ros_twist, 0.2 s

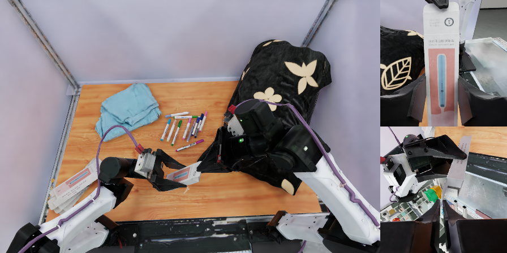R 143 -20 368, 10 75 -66, -14 -65 -75, 3. L 144 29 273, -15 -98 15, -99 16 1, 48. Camera -34 21 902, 49 -2 -87, -2 -100 1

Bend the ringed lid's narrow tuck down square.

right_twist: {linear: {x: -0.004, y: -0.007, z: -0.008}, angular: {x: 0.60, y: -0.09, z: 0.00}}
right_gripper: {position: 0.000}
left_twist: {linear: {x: -0.005, y: 0.001, z: 0.000}, angular: {x: 0.01, y: 0.05, z: -0.02}}
left_gripper: {position: 0.037}
